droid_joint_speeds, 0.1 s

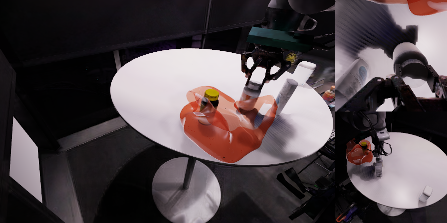R joints 2 17 0 -133 4 148 64, 524 9 95, 0 0 -100, 91 42 0, 40. Camera 282 521 350, 64 -44 -63, -54 -84 4

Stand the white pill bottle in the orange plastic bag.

[0.01, -0.21, -0.01, -0.01, -0.02, -0.19, 0.02, 0.99]
